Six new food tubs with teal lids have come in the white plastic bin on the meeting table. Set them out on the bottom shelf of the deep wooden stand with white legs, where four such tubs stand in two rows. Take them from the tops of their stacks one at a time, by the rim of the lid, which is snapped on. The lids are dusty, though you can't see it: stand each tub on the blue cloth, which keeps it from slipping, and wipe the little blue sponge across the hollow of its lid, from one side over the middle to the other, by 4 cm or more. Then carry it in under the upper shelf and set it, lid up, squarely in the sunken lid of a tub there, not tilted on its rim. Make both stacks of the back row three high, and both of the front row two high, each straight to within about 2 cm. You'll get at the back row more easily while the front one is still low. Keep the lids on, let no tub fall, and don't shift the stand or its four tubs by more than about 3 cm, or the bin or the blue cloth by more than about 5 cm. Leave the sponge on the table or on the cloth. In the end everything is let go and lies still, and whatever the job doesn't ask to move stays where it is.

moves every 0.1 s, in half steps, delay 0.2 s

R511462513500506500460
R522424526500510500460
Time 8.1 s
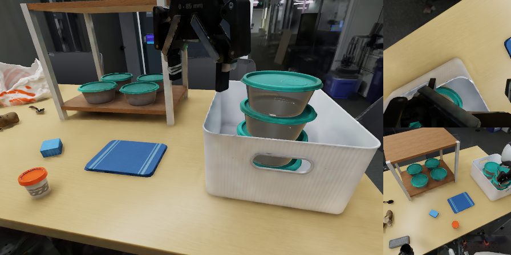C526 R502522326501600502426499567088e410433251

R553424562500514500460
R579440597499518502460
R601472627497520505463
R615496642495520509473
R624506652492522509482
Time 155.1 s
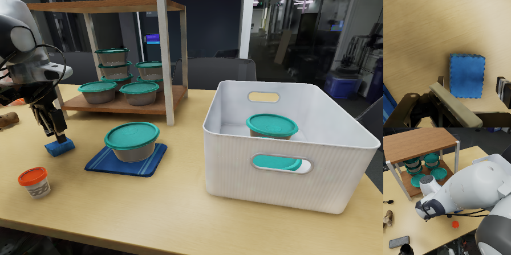C526 R399574380500600500418500557070e411436287

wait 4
R501516503
R504530505
R503536506
R502538508
R501532510
R499524511
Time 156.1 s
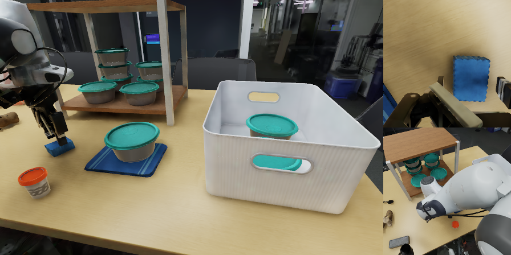C526 R399576379501600500418501557070e411436287

R499516511502500501494
R499512511502500501494
R499510511
R500510509
R500510509
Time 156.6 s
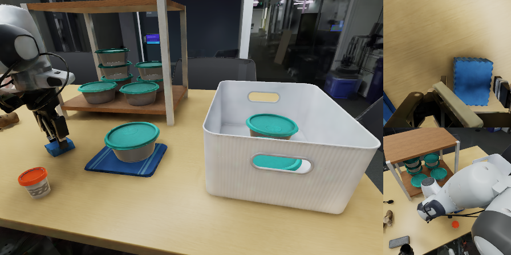C526 R399578379501600500418500557064e411437289

R501508507
R501504507
R502502505
R502498505
R502498505
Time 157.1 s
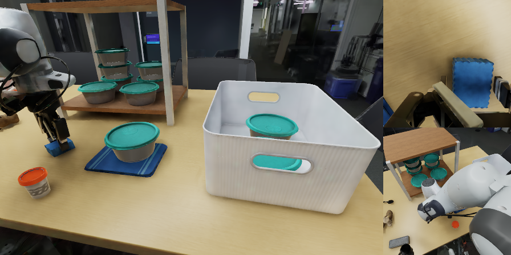C526 R399580380500600501418500557064e411438290

R501498503500500500460
R502500501500500500460
R501500498498500499460
R501500498498500499460
R501500498498500499460
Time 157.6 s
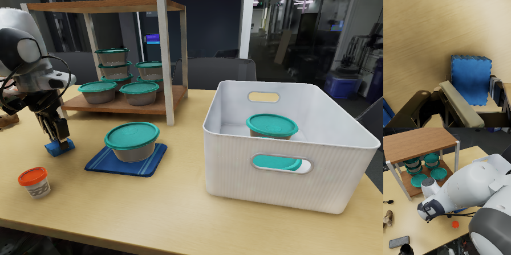C526 R399579380500600501418500557047e411438291

R500500496498500499464
R500500496498500499464
R500500496497500501464
hold
hold
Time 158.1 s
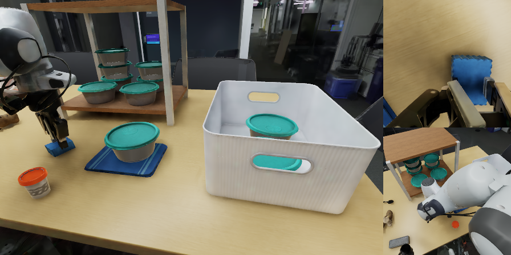C526 R399579381500600501418500557036e411438291

hold
hold
R498450499
R498400499
R497354501
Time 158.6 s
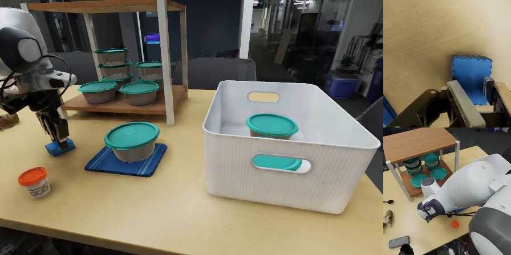C526 R400579380501600500418501557036e411437290

R495324497
R508330491505496503490
R519350486504490505490
R555396480504484505490
R587434480502478505490
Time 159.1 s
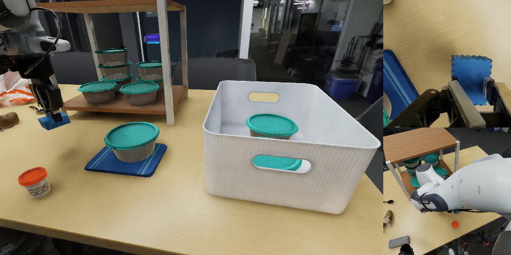C526 R402555382502600499418502557036e412434278

R620472478502472505490
R639496477502468505490
R647508475502466505490
R648514473503464504490
R639516477503464504490
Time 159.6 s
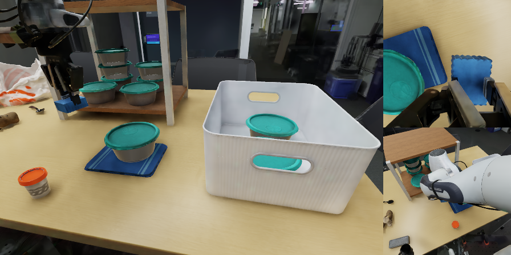C526 R422545379501600499411502546036e414432269

R629520483503464502490
R599532491504470500490
R575540501507476499490
R542550507505484498490
R520558509505488498490
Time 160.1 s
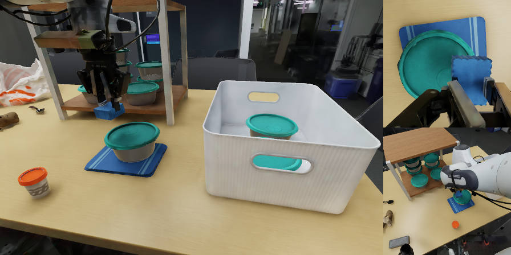C526 R447549373499600498404500529036e418433270

R506562510505492498490
R501562507507494499490
R501560507507494499490
R501558507507496499490
R501540507507496499490
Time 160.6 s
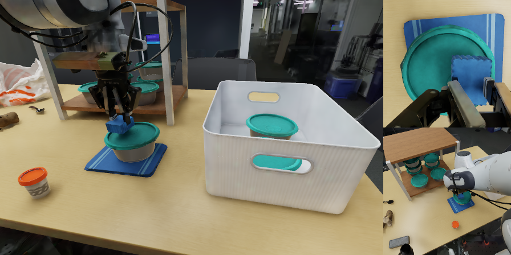C526 R451559374500600497403500525036e419434277

R499522506509496500490
R499508506509496500490
R499506506508496502490
R498504503506496501490
R498504503506496501490
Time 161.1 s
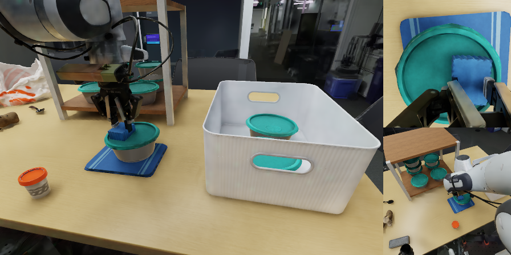C526 R451564374500600497403501525036e420435280

R513504501506496501490
R529504498506496501490
R542504494506496501490
R553504491506498501490
R557506488506498501490
R554508489506498501490
R553508491506498501490
R551508494506496501490
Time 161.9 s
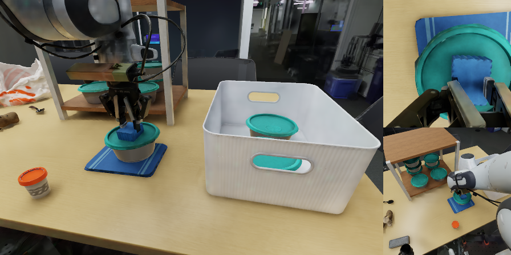C526 R458563372500600498403501524036e421435279

R538510498506496501490
R523510504506496501490
R511510509506498501490
R506508510506498501490
R505508512506498501490
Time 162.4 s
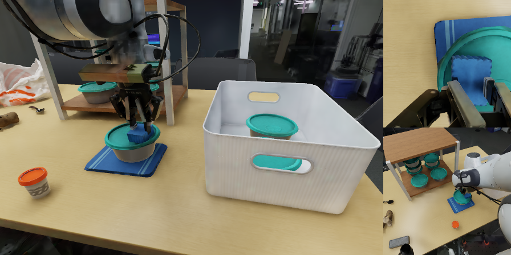C526 R465563370500600498403501524036e422435279

R506506510
R503506506
R500506504
R499506502
R497504501
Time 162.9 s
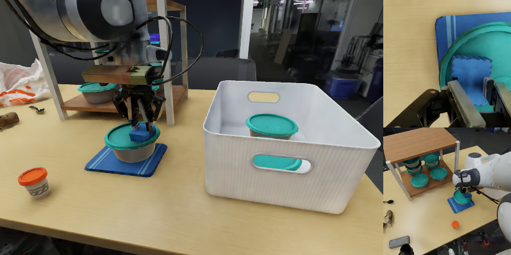C526 R466563371500600500403500524036e422435279

R497504501
R484466500
R471428498
R429418504500504500490
R389414506500510500490
R346432513498516499490
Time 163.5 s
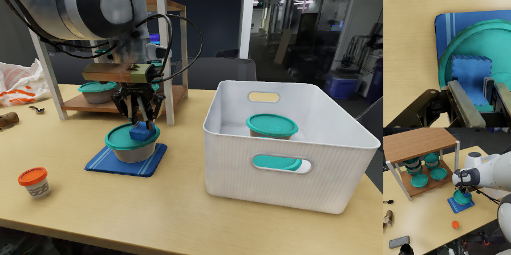C526 R465561372500600501403500523036e422435279

R323454513497520498490
R314476508496522500490
R316490505496524500490
R323500502496524500490
R324506503497524498490
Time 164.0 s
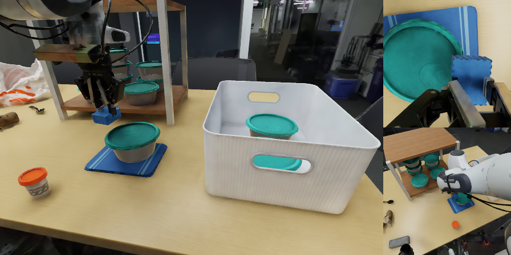C526 R438554379499600502405499530036e417433274

R340520504498524499490
R351534508498522499490
R388558508498518499490
R416578506498516499490
R454598504499512497490
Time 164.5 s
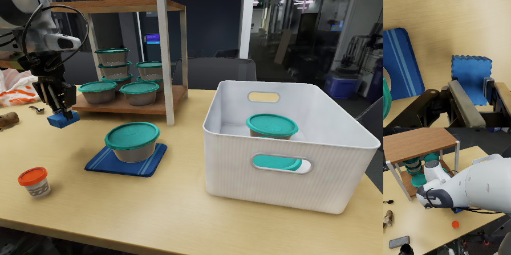C526 R406558381499600501408499539036e412434277

R477612501499510497490
R492598498500508496490
R496576495500506496490
R498538495501504494490
R500510496501502494490
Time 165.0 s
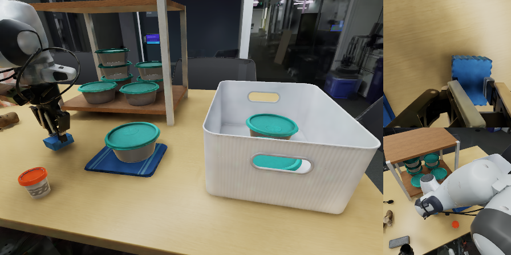C526 R398577383498600500410498544036e412438290

R500498496501502494490
R501494494501502494490
R501494494500502496534
R501494494500502496534
R501494494500502496534
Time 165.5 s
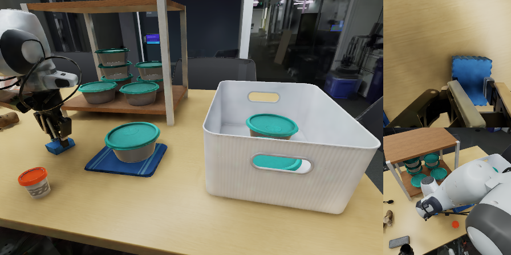C526 R398580383498600500410498544036e412439293

R501494494500502496527
R501492494501502494518
R501492494501502494509
R498492495
R497492494
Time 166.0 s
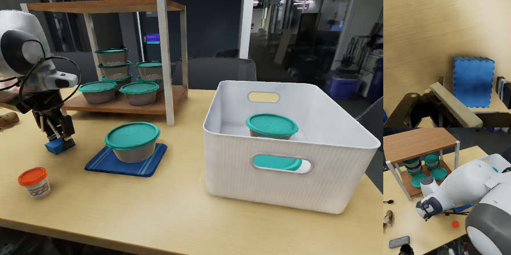C526 R398580383499600500410499544070e412439294

R497492494
R497492494
R498494495
R500496496
R502500497
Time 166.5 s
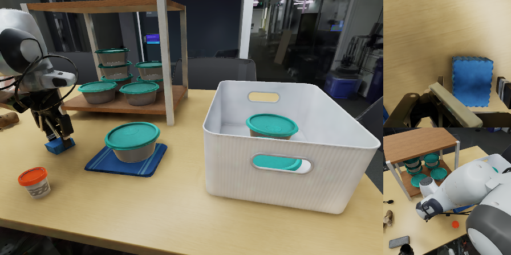C526 R398580383500600501411500545070e411438293

R506454497497498496500
R511410497496498491500
R529390493493490471464
R543386492491484454464
R555404487487480438467
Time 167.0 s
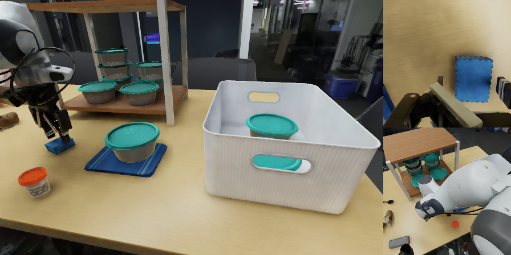C526 R399574381504600500410503544069e411437289

R563426485485476428476
R566442489483476424486
R567452491482474421495
R564470492482474421500
R558488494479474422500
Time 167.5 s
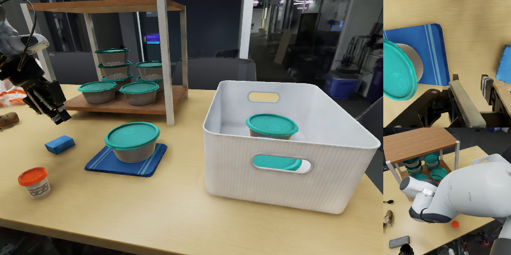C526 R412556377547588497416546529034e409435281

R553518491479474422500
R550542489478474421500
R547564485478474424500
R547578481477476426500
R550576489482484446500
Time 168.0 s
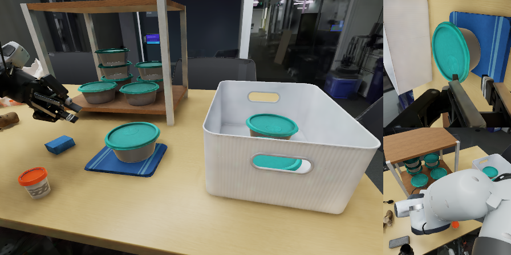C526 R426552373586551502449585510034e405438289

R552572497486490467500
R553554504490498485500
R553536504492502493500
R535522503494502499500
R518518501493502501500
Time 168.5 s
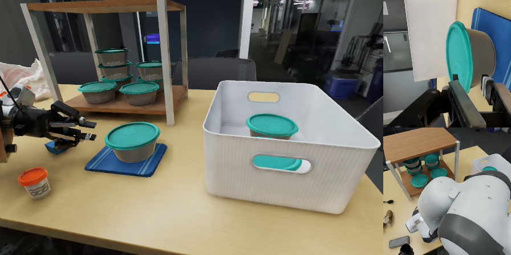C526 R435562371597524509476597501034e401446305

R508518498492502502500
R504520497492502502500
R502520497492502502500
R502520497492502502500
R504518497492502502500
R503516499494502503500
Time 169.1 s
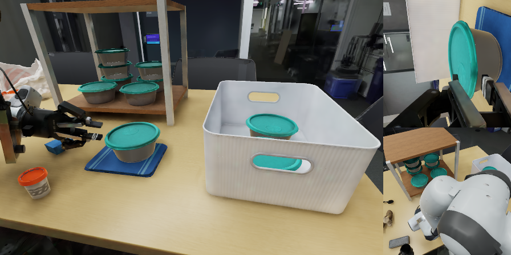C526 R438562371597523509477597501034e402447306

R500512500494502503500
R499506502
R498502503
hold
hold
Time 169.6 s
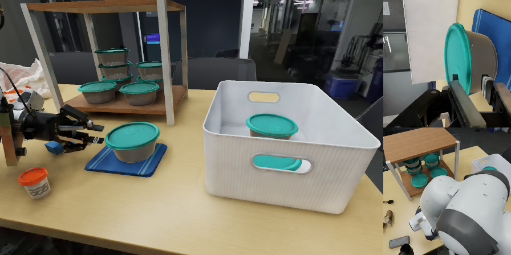C526 R439565371597524508476597498034e402447307

hold
R498502495
R498502495
R499500497
hold
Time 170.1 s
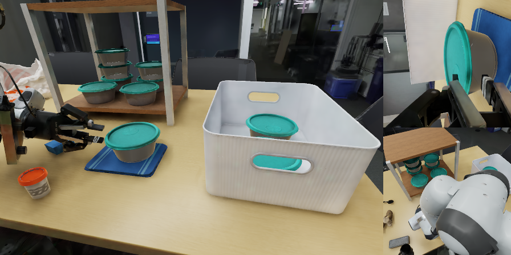C526 R439565371597524507476597498034e402447308

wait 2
R513500501
R527500501
R530502503
R530504503
R520502505
R512500507501494498500
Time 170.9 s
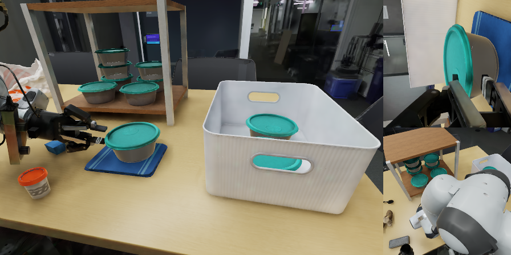C526 R441565371597525505475597498034e402447308

R507498508501492498494
R505498507501492498494
R505496507501492498495
R507496508501492498500
R507498504501494498500
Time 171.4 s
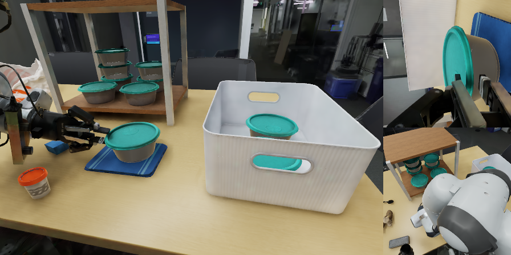C526 R443566371597526504474597499028e403448308

R506498501
R503498499
hold
R499496497
R499496497
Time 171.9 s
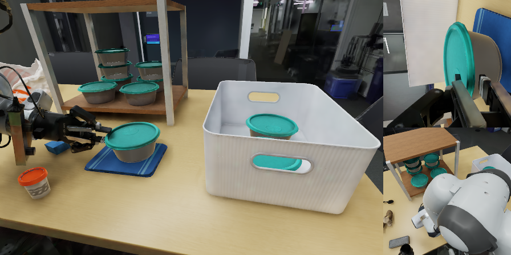C526 R444566372597525507476597497028e403447308

R499496497503500499472
R500496500503500499472
R500498500503500499475
R498498499502500501484
R498498499500500500489
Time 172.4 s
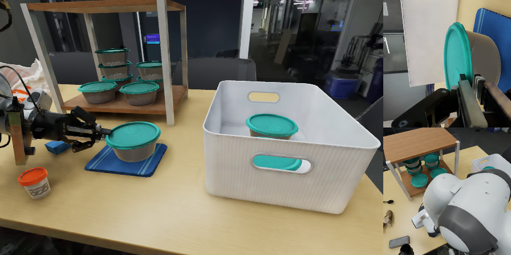C526 R444565371597525507476597498014e403447308

R500498500500500500489
R500498500500500500489
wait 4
R498466503
R497430505
R491390532499484497490
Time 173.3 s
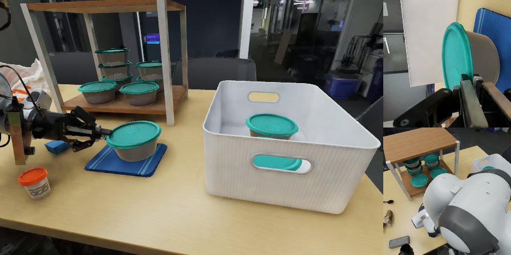C526 R444565372597525507475597498012e403446306

R486362554497470496490
R479352578498450495490
R476356592498440495490
R474362595497434494490
R479366596496432491490
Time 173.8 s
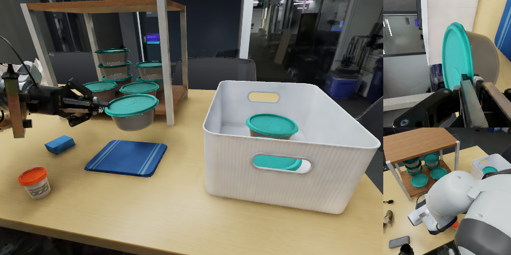C526 R441546383594523524477597498012e405439294

R459376573496432491490
R438386553496434491490
R439414548498444492490
R447436553498452492490
R485470583498466492490
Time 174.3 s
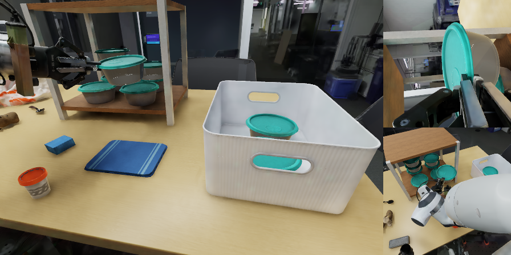C526 R432522401575519563483598490011e409433273

R517494613498476492490
R536508640498484495490
R541520660502486497490
R539526673503486499490
R538532677503486499490
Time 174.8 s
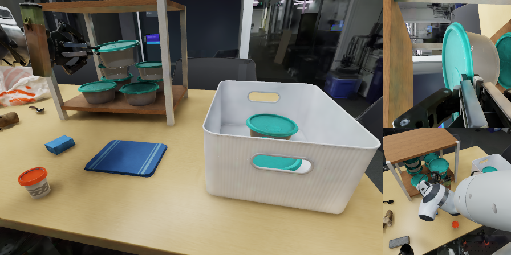C526 R431515414561515578491599488011e411433272

R537532679502484501490
R537530679503484502490
R538528675503486502490
R536528669504486500490
R531528653503488502490
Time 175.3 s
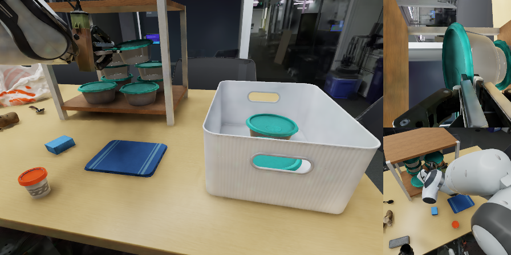C526 R438517440553513584494599489011e414438292

R528528639503492502490
R525524619501494503490
R520522607
R512518580
R506518558
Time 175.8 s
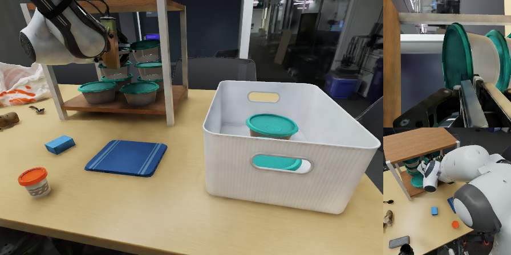C526 R444519460549511587495599490011e417447308

R503520540
R500522532
R501524528
R500526525
R500522525
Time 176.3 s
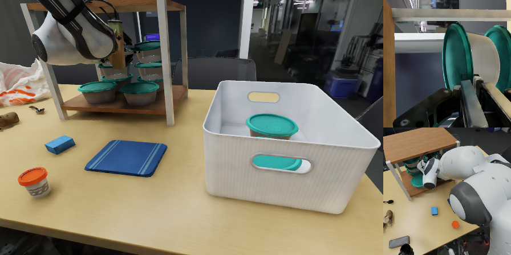C526 R445521466548512587494599490011e418451313

R501518523
R502514524
R502510524
R502510524
R502510524
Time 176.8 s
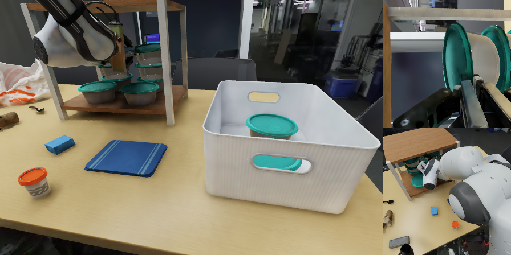C526 R445523466548512587494599489011e418451313

R502512522
R500510516
R500506509
R500500504
R498496499
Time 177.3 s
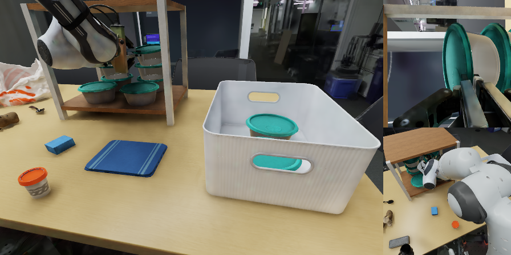C526 R445525469547512587495599489011e418453316

R499496497
R498496495
R498498495
R498498495
R499502490
R498504483
R498508483
R498508483
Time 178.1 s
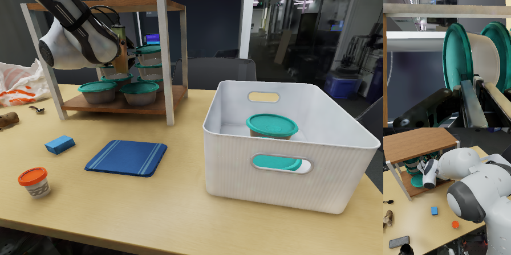C526 R445525469547511587494599490011e418454316

R500504484
R500502484
R502502485500502500523
R501502487500502500523
R501502489501502498523
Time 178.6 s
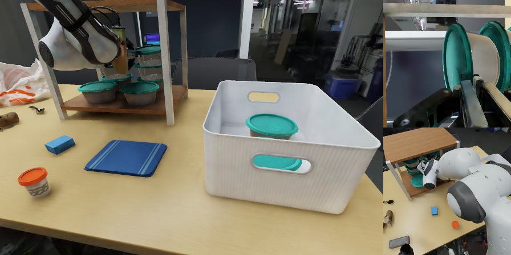C526 R445525469547512588494599490011e418454316

R502498492501502498513
R501496498503502499505
R500494500
R498494503
R496498503
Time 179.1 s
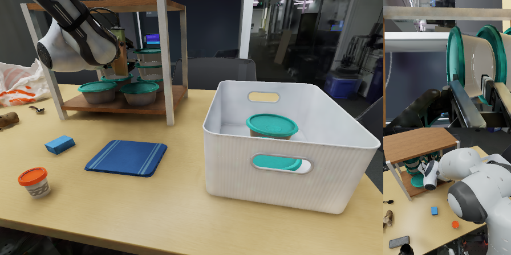C526 R446526467548512587494599490034e418453315

R496500503
hold
hold
hold
R488500473
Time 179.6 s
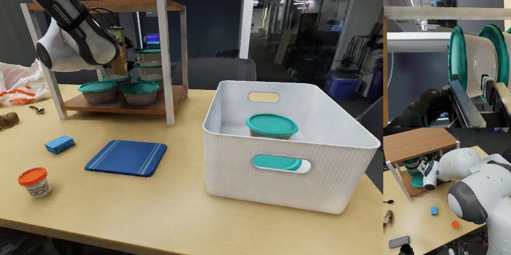C526 R445525467548511587494599491034e418452315

R476498445
R460496400497506501500
R450492364496512503500
R449490336494520506500
R452488320493524505500
R478488323492528509500
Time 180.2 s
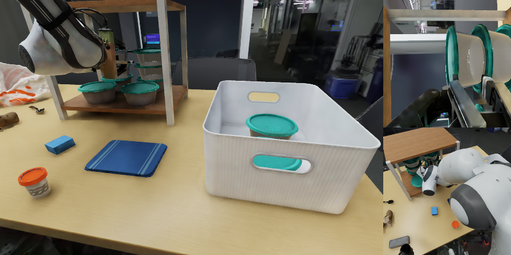C526 R439526456550512586493599491034e416447308

R502486329492532514500
R541486349494540524500
R571484365496546532500
R600482386497552542500
R621482403498554549500
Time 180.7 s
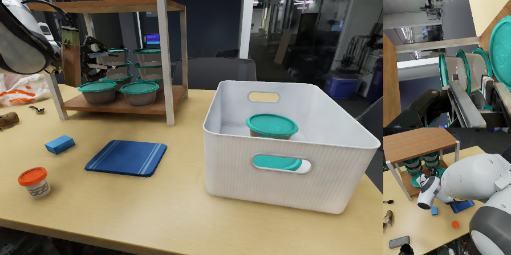C526 R437525428564520574478597492034e412437290

R633486414499556555500
R633490421501554560500
R631494426503554561500
R625494432504552562500
R623496440504552562500
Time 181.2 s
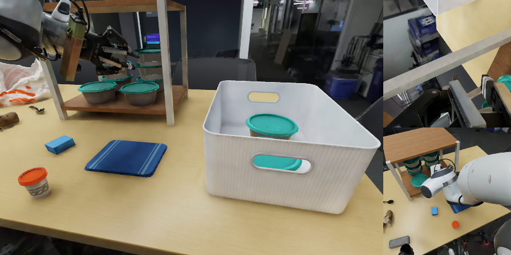C526 R461524408578542547449585510034e414434277

R624496446507550561500
R624498450507550561500
R627502454510550560500
R627504457510550560500
R628506459511550559500
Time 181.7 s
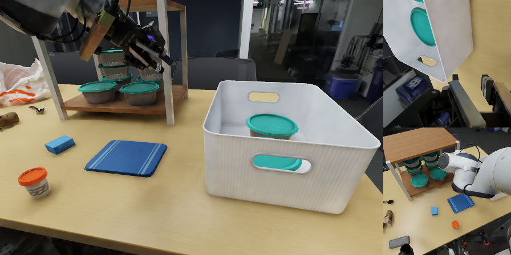C526 R485525391569570519429559538034e418433272

R633510462511550559500
R637514464509552558500
R640514464507552557500
R640514466505552556500
R640518471506548554500
